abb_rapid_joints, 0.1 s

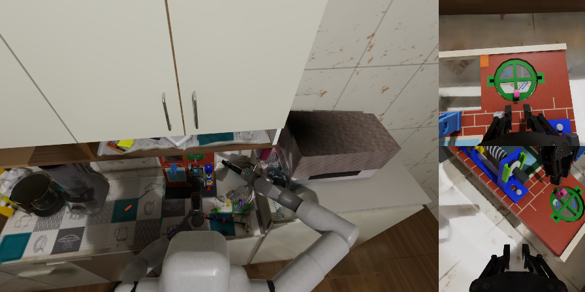R joints 97 55 -108 -101 -39 0 7, 581 -85 298, 71 61 -34, -24 67 70, 19. L joints -26 13 55 -74 -1 -29 59, 567 65 265, 83 5 55, 5 -100 1, 19. Camera -78 -32 1231, 63 -2 -77, -1 -100 2
T_ROB_R: MoveAbsJ [97.1,54.8,-108.1,-100.8,-38.8,-0.3,7.0], vmax, fine, tool0;
T_ROB_R: g_MoveTo 18.6;
T_ROB_L: MoveAbsJ [-25.9,12.6,54.8,-74.0,-0.6,-29.2,58.6], vmax, fine, tool0;
T_ROB_L: g_MoveTo 19.0;

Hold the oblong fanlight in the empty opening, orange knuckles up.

T_ROB_R: g_MoveTo 18.8;
T_ROB_L: MoveAbsJ [-26.0,12.6,54.9,-74.1,-0.4,-29.5,58.6], vmax, fine, tool0;
